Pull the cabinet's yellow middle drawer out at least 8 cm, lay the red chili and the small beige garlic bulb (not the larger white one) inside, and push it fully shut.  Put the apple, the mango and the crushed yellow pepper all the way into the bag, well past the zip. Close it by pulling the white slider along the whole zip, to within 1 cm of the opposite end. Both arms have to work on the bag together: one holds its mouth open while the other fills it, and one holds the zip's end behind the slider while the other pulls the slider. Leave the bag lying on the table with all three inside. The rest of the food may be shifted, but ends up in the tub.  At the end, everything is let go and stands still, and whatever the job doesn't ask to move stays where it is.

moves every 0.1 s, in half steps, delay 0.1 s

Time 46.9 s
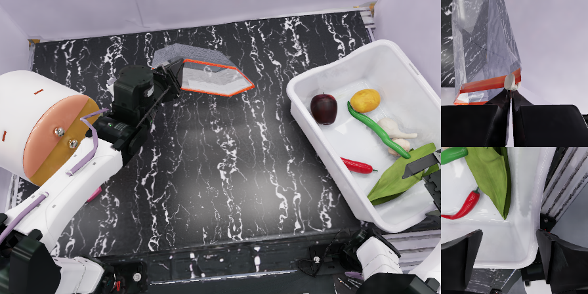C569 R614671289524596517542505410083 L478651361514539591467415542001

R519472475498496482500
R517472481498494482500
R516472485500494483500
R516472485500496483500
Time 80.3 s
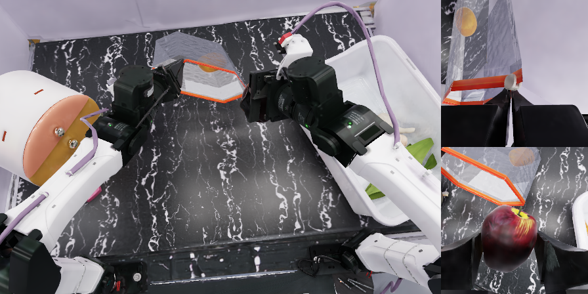C569 R520651338457555572590528533069 L478651361514539591467415542001

R405500504500564500490
R440498508503556499490
R464496511503548497490
R500500513503538492490
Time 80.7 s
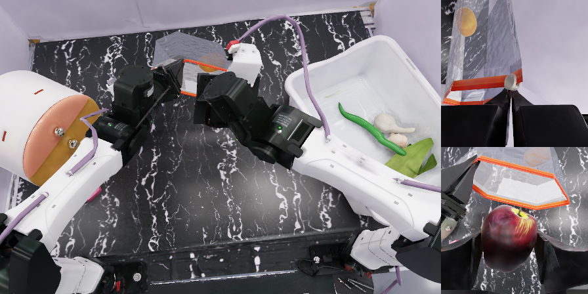C569 R498651336470555578594531514069 L478651361514539591467415542001

R518502515503528492490
R529506513503522491490
R526508509501516490490
R523506508501512490490
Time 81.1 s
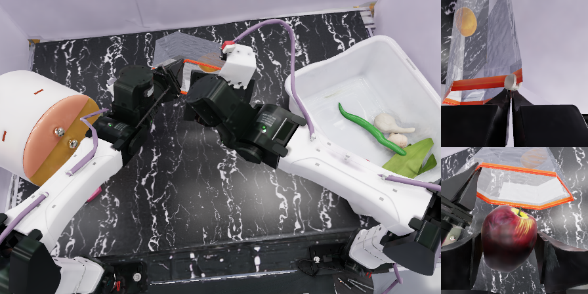C569 R497650336477555580595532505069 L478651361514539591467415542001

R521506507501510490490
R516506508503508491490
R510504508503506492490
R505502504
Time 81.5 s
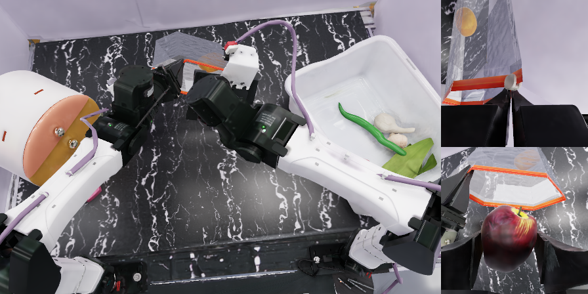C569 R499651337482555581596529502069 L478651361514539591467415542001

hold
hold
hold
hold
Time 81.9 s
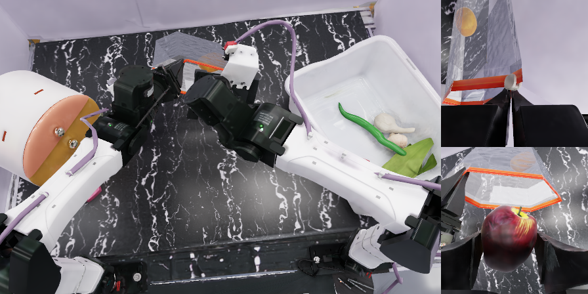C569 R500651338484555582596527500069 L478651361514539591467415542001

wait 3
R494510511500500506490
R490520522500502511490
R484538539500504517490
R477558551501504522490
R481568559498504516490
R483560560498502512490
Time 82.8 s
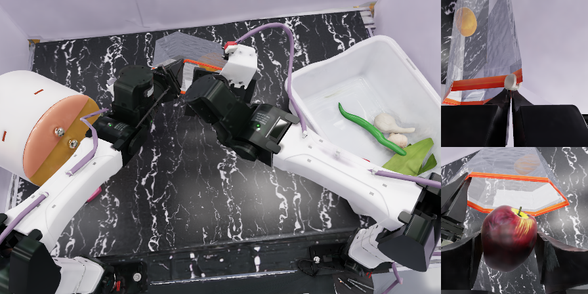C569 R498655341483553583595532499069 L478651361514539591467415542001

R479542552499498510490
R479530546500498511490
R481526542499496508490
R483522541500496506490
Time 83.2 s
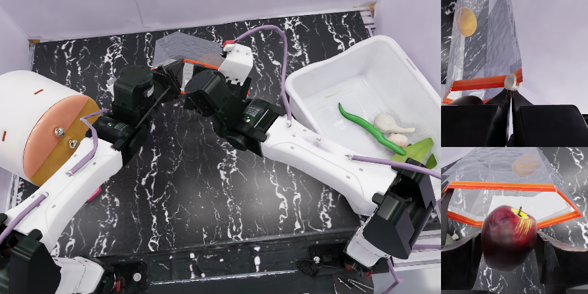C569 R496662348484554583594534497069 L478651361514539591467415542001

R485516541502496507490
R486508540502496507490
R489504536502496505490
R490500528502494505490
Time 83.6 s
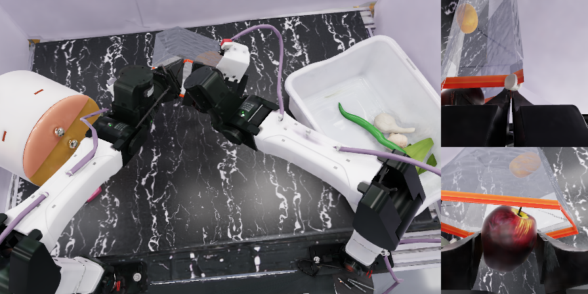C569 R495665352484554582594535496069 L479651361514539591467415542001

R491502526502494505490
R493504525501494504490
R492508529
R493508531
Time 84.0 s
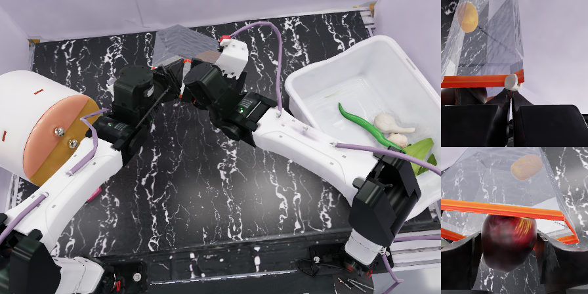C569 R494666354483554583593535497069 L479651361514539591467415542001

R495506526
R495504520
R495500513
R495498513
